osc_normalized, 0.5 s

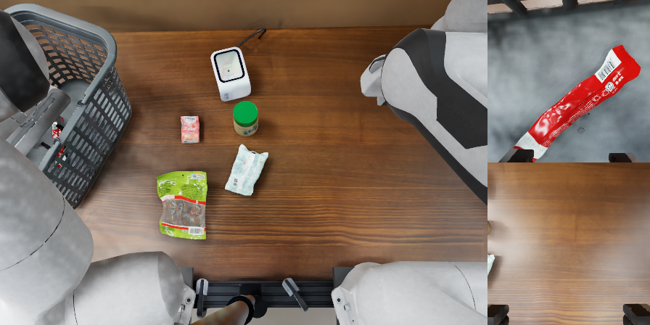R 335 -257 338, 0 2 -100, -2 -100 -2, 78. L 382 530 85, -13 -19 -97, 86 -50 -1, 50. Camera 26 26 902, 32 2 -95, 0 -100 -2

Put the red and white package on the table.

[0.000, 0.000, 0.000, 0.000, 0.000, 0.000, -1.00, -0.062, -0.005, 0.030, -0.023, 0.007, -0.569, -0.31]
